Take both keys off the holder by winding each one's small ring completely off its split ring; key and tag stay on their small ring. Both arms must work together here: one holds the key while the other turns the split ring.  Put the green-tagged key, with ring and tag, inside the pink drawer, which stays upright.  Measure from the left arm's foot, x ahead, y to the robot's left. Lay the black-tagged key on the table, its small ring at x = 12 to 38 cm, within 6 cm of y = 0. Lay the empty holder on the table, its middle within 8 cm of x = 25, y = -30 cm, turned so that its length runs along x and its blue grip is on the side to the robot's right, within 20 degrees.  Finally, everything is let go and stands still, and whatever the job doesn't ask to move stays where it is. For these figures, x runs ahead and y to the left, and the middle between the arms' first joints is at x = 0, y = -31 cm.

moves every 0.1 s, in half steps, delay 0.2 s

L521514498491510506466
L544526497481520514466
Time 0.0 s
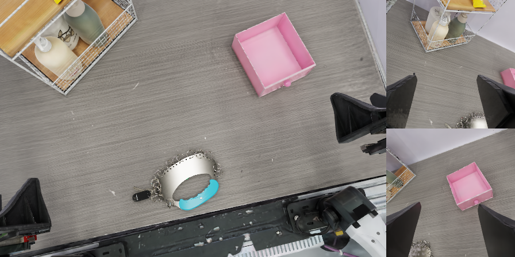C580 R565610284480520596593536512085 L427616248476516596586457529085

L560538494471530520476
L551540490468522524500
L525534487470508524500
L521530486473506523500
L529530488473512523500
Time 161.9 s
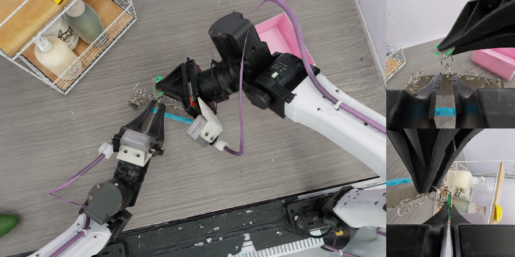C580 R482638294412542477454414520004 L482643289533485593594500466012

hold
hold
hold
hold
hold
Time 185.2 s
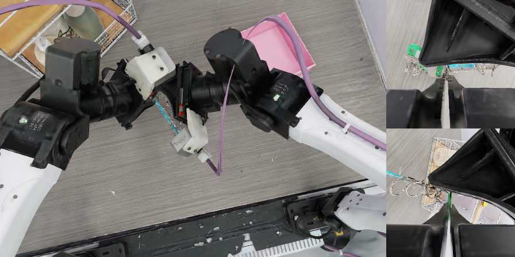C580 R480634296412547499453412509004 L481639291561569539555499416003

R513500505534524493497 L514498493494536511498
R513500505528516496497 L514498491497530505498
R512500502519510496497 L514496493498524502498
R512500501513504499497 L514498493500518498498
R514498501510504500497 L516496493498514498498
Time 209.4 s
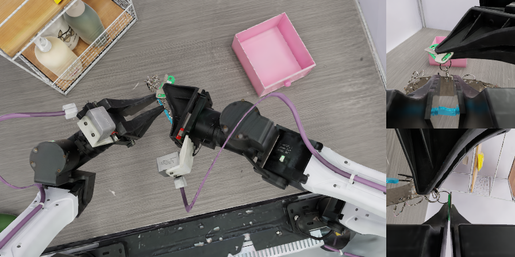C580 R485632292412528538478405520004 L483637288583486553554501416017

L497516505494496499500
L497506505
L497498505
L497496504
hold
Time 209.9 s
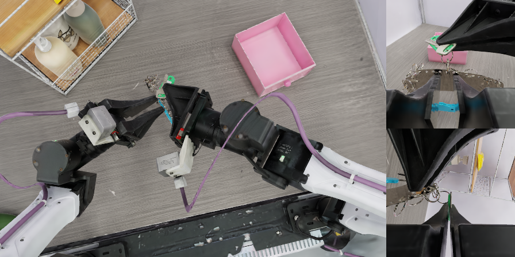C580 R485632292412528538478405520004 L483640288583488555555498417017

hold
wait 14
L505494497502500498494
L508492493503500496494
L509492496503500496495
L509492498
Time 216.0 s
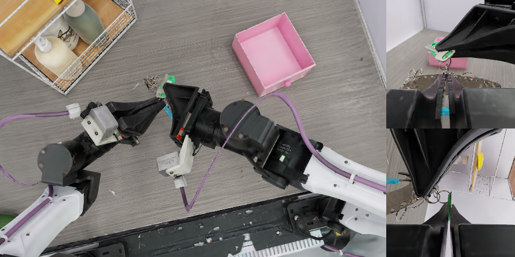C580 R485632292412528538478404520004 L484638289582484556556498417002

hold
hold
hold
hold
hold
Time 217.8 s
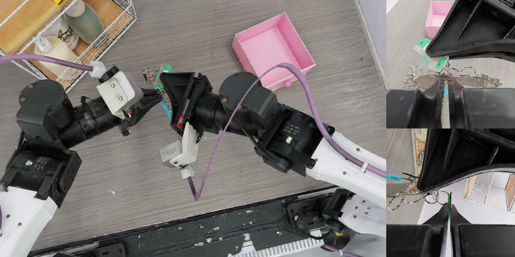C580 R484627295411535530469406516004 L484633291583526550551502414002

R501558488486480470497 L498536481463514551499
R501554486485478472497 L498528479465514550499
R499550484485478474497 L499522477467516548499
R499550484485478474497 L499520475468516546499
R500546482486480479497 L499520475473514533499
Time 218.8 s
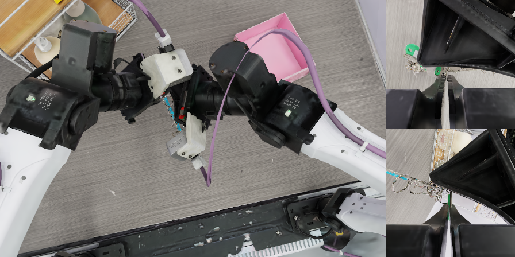C580 R484632296415551514451414516004 L484637291560574529540503409002

R502526492495496493497 L506504489490504498499
R501520494495498495497 L508502493495504497499
R501514496 L507498497
R501510496 L507494497
R502508498 L506494499
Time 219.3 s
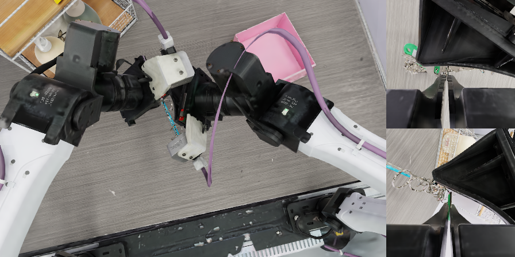C580 R484634296416553512449416516004 L484638289559577525540500408002

R502506498 L506494501
R502506498 L504494503
R502504498 L504494503
R502504498 L501496504
R502504498 L501496504
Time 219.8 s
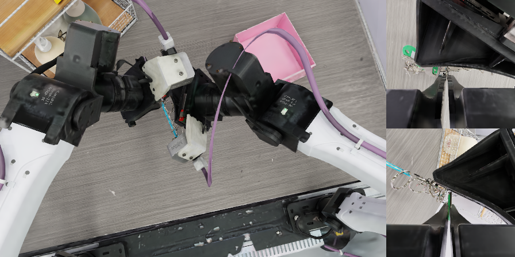C580 R484635295417554511448416517004 L484638289560576524539498408002

R502504500 L501496504
R500504500 L501496504
L501496504
R500504498 L501496504
R502504500 L499496504
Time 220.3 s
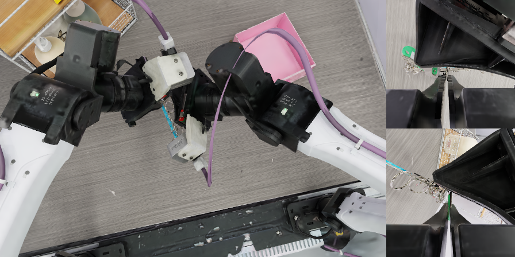C580 R484635295417554511448416517004 L485638289561576523538498408002

R502504500 L499496504
R502504500 L499498504
L499498504
L499498504
R500504498
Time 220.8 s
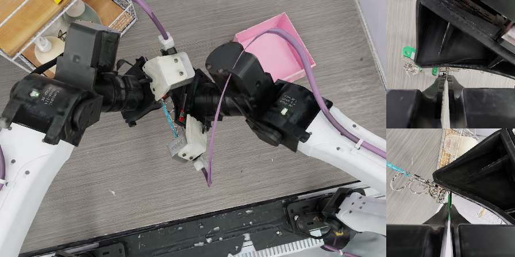C580 R484635295417554511448416517004 L485638289561576523538498408002

hold
R500504498
R500504498
hold
hold
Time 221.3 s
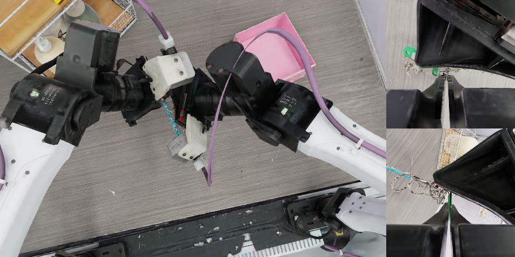C580 R485635295417554511448416517004 L485638289561575524538498408002

hold
hold
hold
hold
hold
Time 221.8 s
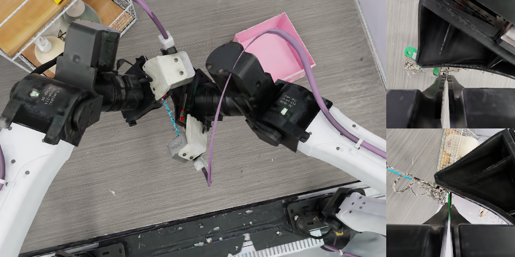C580 R485635295417554511448416517004 L485638289561575524538498408002

hold
hold
hold
hold
hold
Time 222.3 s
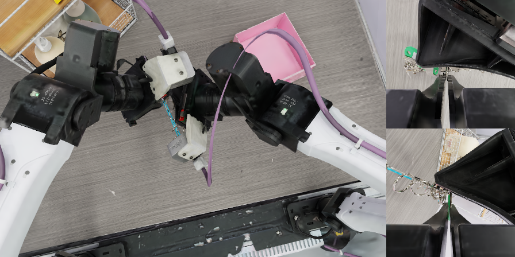C580 R485635295417554511448416517004 L485638289561575524538498408002

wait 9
R500498502
R497496504
R497494505
R496494507
R496492511
R495490513
R495490513
R495490513
R496490511
R496488511
R496490509
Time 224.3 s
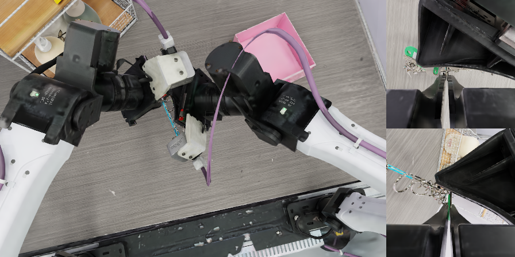C580 R485636296417554511448417517004 L485638289561576524538499408002

R496490507 L501500496
R497490504 L501500494
R497492504 L502502492
R497492504 L502500492
R497492504 L502502492
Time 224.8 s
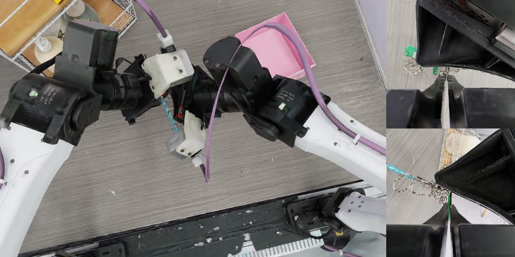C580 R484635297417555510447417519004 L484638290561575526539500408002

R498492502 L502500492
R498492502 L502502492
R499492504 L502502492
R499494504 L501502494
R499494504 L501502494
R498494502 L501502494
R498494502 L501502494
R499494504 L503502495
R499494504 L503502496
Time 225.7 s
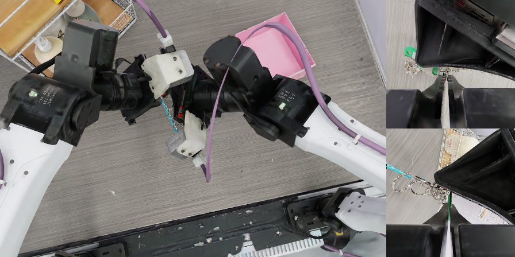C580 R484635296417555510447417518004 L484638290561575525539500408002

R499494504 L503500496
R500496502 L503502496
R499496504 L503500496
R499496504 L503500496
R500496502
R500496502
R500492500
R502488498
R505486497
R505482497
R508480493
R510476492
R510474490
R511472488
R511472486
R511472486
R512472484
R512472484
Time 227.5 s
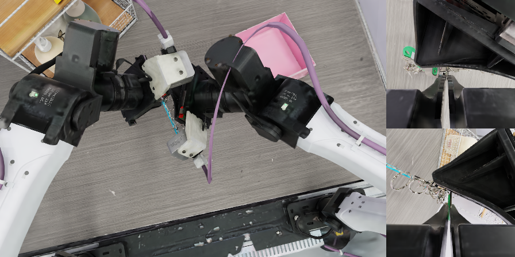C580 R485634296417555510447417518004 L485638289561575525538499408002

R509474486
R509476488 L496502501
R508478489 L496502501
R508478489 L495502503
R508478491 L495502503
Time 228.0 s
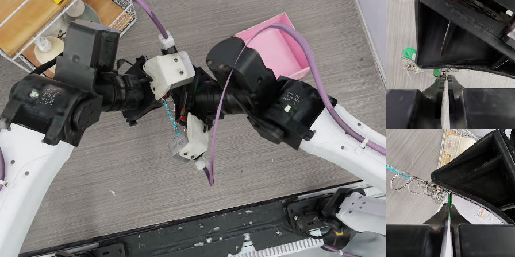C580 R485633295417555509447417518004 L485637289562575524538498407002

R508480491 L495502503
R503482495 L493502505
R500486498 L495504505
R500490502 L495506505
R499492504 L495506505
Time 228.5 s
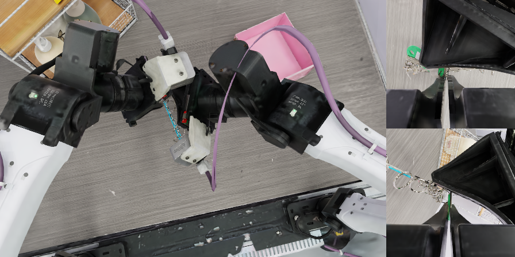C580 R486632294417556510447417518004 L485637289562575524537498407002

R499490504 L495506505
R497492504 L495504505
R497492504 L495506505
R499492504 L495506503
R500494502 L495506503
R498494502 L495506503
R498494502 L495506503
R498494502 L496506501
R500494502 L496506501
R500494502 L496506501
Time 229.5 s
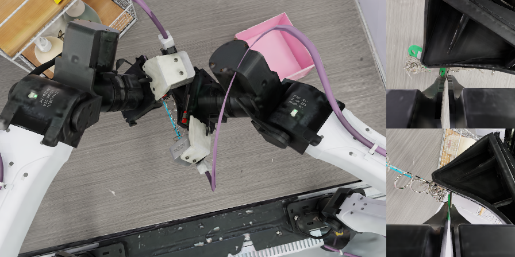C580 R486632294417556510447417518004 L485637289562575525538499407002

R500494502 L498506502
R498494502 L498506500
R498494502 L498504500
R498494502 L498504500
R500494502 L498504500
R500494502 L498504500
R497496505 L498504500
R496496507 L498504500
R494498511 L498504500
R492500511 L498504500
R489504512 L498504500
R488508516
R486510518
R484514519
R483516521
R483518521
R483520521
R486522519
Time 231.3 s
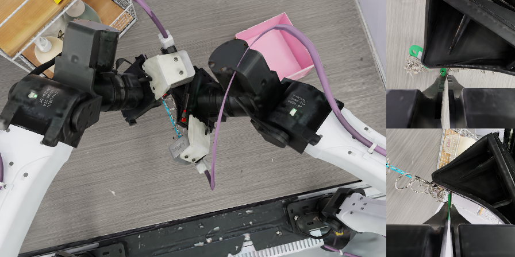C580 R486632294417555510447417518004 L485637290561575526538500408002

R486522519 L502502498
R488522518 L505502497
R488522516 L505502497
R488520516 L505500497
R488520516 L503500496
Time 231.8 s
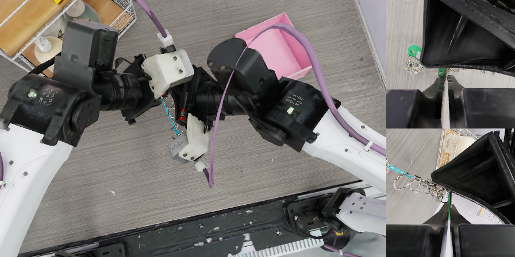C580 R485632295417555511447417518004 L484637290561575526539500408002

R488520516 L503500496
R489518512 L503500496
R492514507 L505498495
R497508504 L506496493
R500506502 L508496493
R502506502 L508494493
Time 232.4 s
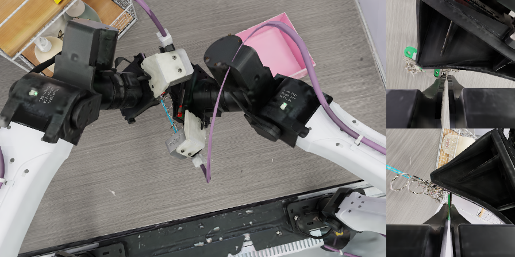C580 R484634296416554510448416518004 L484638291560576526540500408002

R502506502 L508496493
R502506500 L508496493
R502506500 L508496493
R502506500 L508496493
R502504500 L508496493
R502504500 L508496493
R502504500 L507494495
R502504500 L505494495
R502506502 L508494493
R502508502 L508494491
R501510504 L508494491
R501512506 L508494489
R502512509 L509492488
R502512511 L509490488
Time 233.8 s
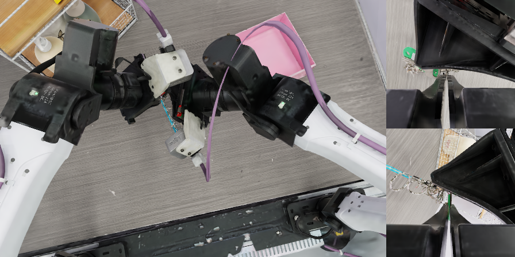C580 R483634297417554509448417517004 L484638290560576526540500408002

R502512511 L511488486
R501512513 L512488484
R502510511 L511486486
R502508511 L511486486
R502508511 L511484486
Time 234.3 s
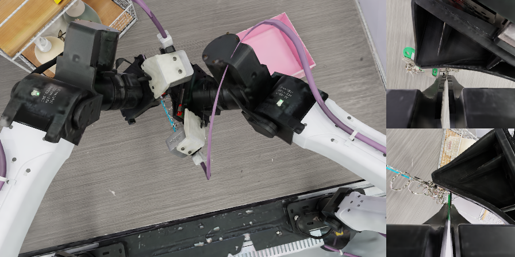C580 R483636297417555508447417518004 L484639290560576526540500408002

R502508511 L511484486
R502506511 L511484486
R502506511 L511484486
R504508511 L511484486
R502506511 L511484486
R503508513 L512484484
R506510518504504499497 L512484482
R508512520504506499497 L512484480
R508512522505506497497 L512484480498502498499
R510514522505508497497 L513484478
R511514527505508497497 L511482476
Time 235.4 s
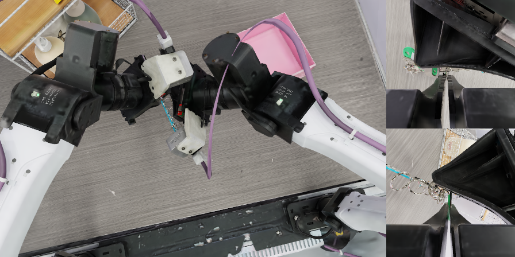C580 R483636297417555507447417518004 L484639290560576526540500408002

R513516527505510497497 L512482474
R514516530505510497497 L512482472496504497499
R514516530505510495497 L514482472496504497499
R514516530505510495497 L514482472495504497499
R514514530505510495497 L512482472495504497499
R515514528505510497497 L514482472495504497499
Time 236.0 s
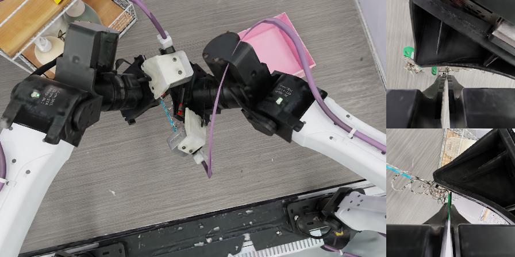C580 R483636297417555507447417518004 L484639290560576526540501408002

R515514528505510497497 L514482472495504497499
R515514528505512497497 L512482472496504497499
R515514528505512495497 L512482472495504497499
R515514528505512495497 L514482472495504497499
R516514532505512495497 L512482470495504497499
R517516534505514495497 L513482468493504496499
R519516537507516495497 L514482464493504496499
R520516539508516493497 L512484462491504496499
R522518543508518493497 L513484458491504496499
R523518546508518493497 L513484456489504496499
R525518548510520492497 L514484454487504495499
R526518550510520492497 L515486450486504497499
R527518549510520492497 L515486450487504495499
R525518548510520492497 L515486450487504495499
R525516548510520492497 L515486450487506495499
R525518548510520492497 L515486450484506497499
R525518548510520492497 L515486450485506495499
R525516548510520492497 L515486450485506495499
R525516548510520492497 L515486450485506495499
R525516548510520492497 L515486450485506495499
R530524549508522489497 L512484451487504495499
R535532548507522487497 L512482451487504495499
R541540549507524485497 L510482451487504495499
R545548550506524483497 L510480451487504495499
R550556552504526480497 L508478451489504496499
R555562550503526478497 L508476453489504496499
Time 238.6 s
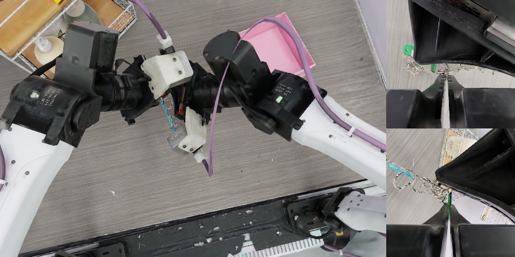C580 R484637298417555507447417518004 L484639290560576527540501408002

R557568549503526476497 L506474452489502496499
R559570549501528476497 L506474450489502496499
R561574550501528474497 L506474452489502496499
R563576550499530473497 L504472452488502498499
R565580549500530471497 L504472452489502496499
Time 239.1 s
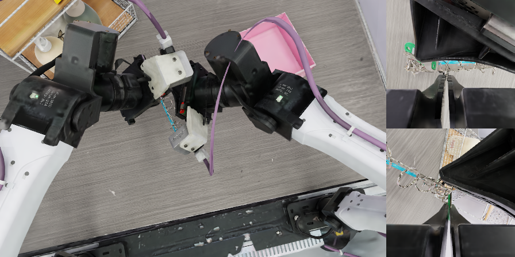C580 R484637298417555507446417517004 L484638291560576527540502408002

R569584549498530471497 L502470451489502496499
R567584549498530471497 L502470451489502496499
R567582549498530471497 L502470451489502496499
R567582549498530471497 L502470451489502496499
R567580549498532471497 L504470452489502496499
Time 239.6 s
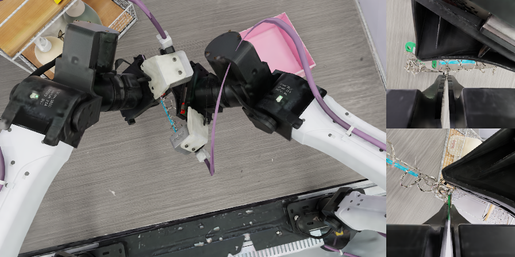C580 R485638298417556507446418517004 L484638291560576527540502408002

R567582549498532471497 L504470452489502496499
R567582549498532471497 L502470451489502496499
R567580549498532471497 L502470451489502496499
R567580549498532471497 L504470452489502496499
R567580549498532471497 L504470452489502496499
R572586548496532469497 L504468452491502496499
R574592548497532467497 L504466452491502496499
R578596547495534466497 L504464452491502496499
R580602546493534464497 L504462452491502494499
R584606546494534462497 L504460452493502494499
R589610545492536460497 L504458452493502494499
R589608545492536460497 L504458452493502494499
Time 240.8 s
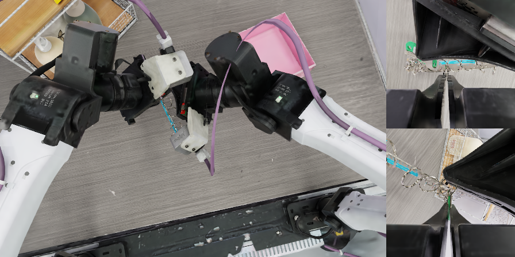C580 R485638298417556507446417516004 L483639291559576527540502408002

R589608545492536461497 L504458452493502494499
R589608545492536460497 L506458452493502494499
R587606545492536460497 L506458452493502492499
R589606545492536460497 L506458452493502492499
R589606545490536459497 L506458452493502492499
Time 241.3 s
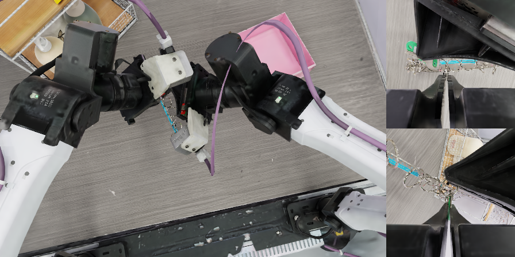C580 R485639298417555507446417516004 L483639291559576528540502408002

R589606545490536459497 L506458452493502492499
R589606545492536460497 L506458452493502492499
R589606545490536459497 L506458452493502492499
R589606545490536459497 L506458452493502492499
R589606545490536459497 L506458452493502492499
R589606543490536459497 L506458452491502492499
R589606545490536459497 L506458452493502492499
R500500500500500500497 L500500500500500500499
hold
R504502501
R509510504499504496497 L502496498
R511512504499506494497 L502494500
R511512504499506494497 L502494500
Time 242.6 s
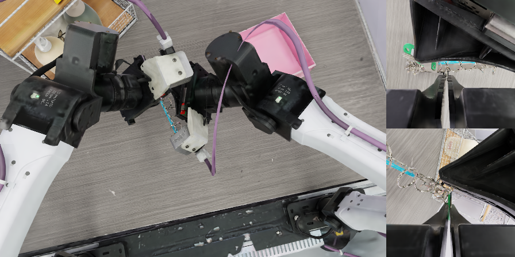C580 R484638298416554507448416514004 L483639291559576527540502408002

R511514504499506494497 L502494498
R511514504499506494497 L502494500
R510508510499506494497 L505498487496500499499
R511506515501508494497 L509502475494502499499
R510502519503508496497 L511504466490502498499
R512502523503510495497 L514504454486504497499
R513502525505512497497 L513500450482504496499
R514498530507514497497 L513498448478504495499
R516498530507514495497 L511496449480504496499
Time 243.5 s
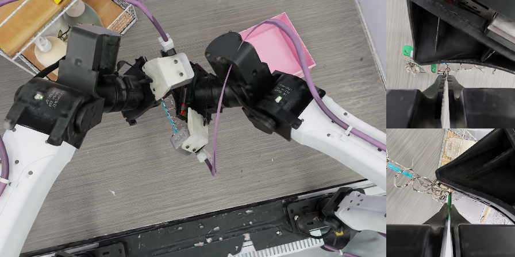C580 R484638298416554506447416515004 L484640291559576527540502408002

R516500530508514493497 L511494449482504496499
R518502530506516493497 L509492449482504496499
R520506531504516491497 L507488448484502497499
R522510531504516489497 L504484450485502495499
R524516532502516488497 L502478449487502495499
R526524532503518486497 L498474451487502495499
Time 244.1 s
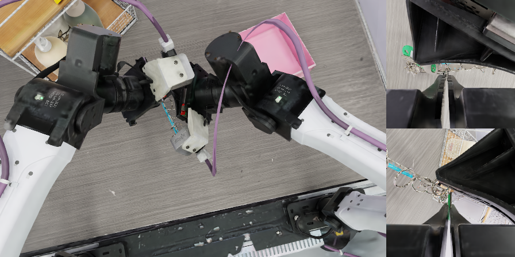C580 R484638298416554505447416515004 L484640290559576527540502408002

R528528531503518486497 L496472452487500495499
R528530532501518486497 L495472454487500495499
R530536531501518484497 L493468456489500496499
R532540531501518484497 L491462457489500496499
R534546532502518482497 L488458459489500496499
R534548532500520482497 L486458458489500496499
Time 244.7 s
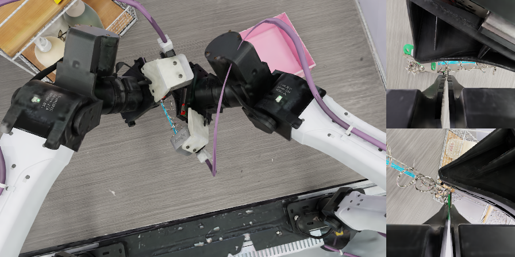C580 R484638298416554505447417515004 L483639290559576528540503408002

R534548532500520482497 L488462461489500496499
R536548532500520482497 L492464461491500496499
R536550532500520482497 L492466461489500496499
R538550533500522480497 L492468461491500496499
R538552533500522480497 L494468462491500496499
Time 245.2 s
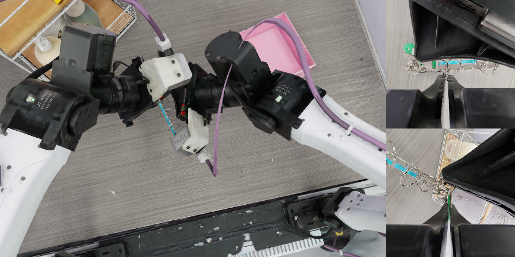C580 R483637297416554504447416514004 L483638289559576527540502408002

R538552533500522480497 L494468462491500496499
R538552533500522480497 L494468462491500496499
R538552535500522480497 L494468462491500496499
R538552533500522480497 L494468462491500496499
R538552533500522480497 L494468462491500496499
R540554533498522479497 L492462461491500494499
R542558533499522477497 L490456461493502494499
R542560533499524477497 L490450459493502492499
R544562534499524475497 L490444459493502492499
R546568534497524475497 L491442457494502491499
R550572535496526472497 L491438455496502489499
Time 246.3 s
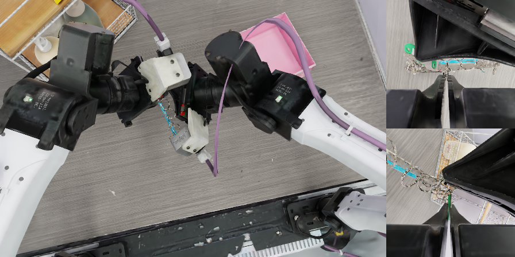C580 R483637297415553504448416513004 L482637289559576527540503408002

R554578536494526470497 L493436456496502489499
R556582534492528468497 L493430454497502487499
R556584534492528468497 L491426453497502487499
R560588537493528466497 L494422452499502485499
R562592536491530465497 L494420452499504485499
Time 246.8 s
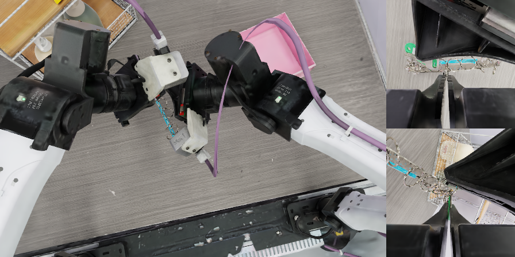C580 R482636297414551504450414512004 L481636289558576528540503408002

R566598536489530463497 L496418450501504484499
R568600537488530461497 L496418450499504484499
R570606535486532458497 L499418449499504484499
R572610538486532458497 L497412448502504482499
R574612538486534458497 L499416449502504482499
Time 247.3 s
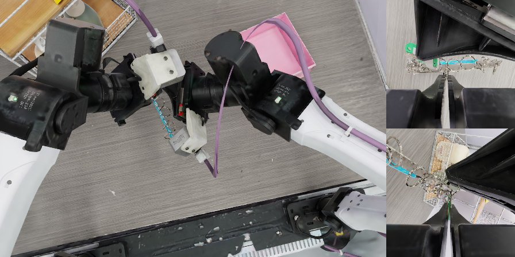C580 R481634297413549504451413510004 L480634289558576528540503409002

R576614538485534456497 L501418449502504482499
R576616536485534456497 L501420449501504484499
R576618536485534456497 L501422449499504484499
R576618536485534456497 L501422449499504484499
R576618538485536456497 L502422449499504484499
R578620537483536454497 L502424449499504484499
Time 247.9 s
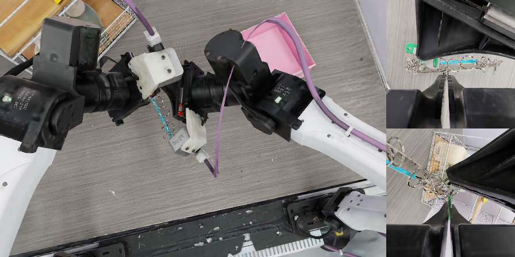C580 R481633297412548504453412509004 L480633289558576529540504409002

R578620537483536454497 L502426449499504484499
R580622537483536454497 L502426449499504484499
R580622537483536454497 L502426449499504484499
R580620539483536454497 L502426449499504484499
R580622537483536454497 L500422451501504484499
R578622537483536454497 L498418451501504484499
R580620539483536454497 L494412450503504484499
R580622539483536454497 L492410451504504482499
R582624538482536451497 L492408451506502483499
R582628538482536451497 L490408451506502483499
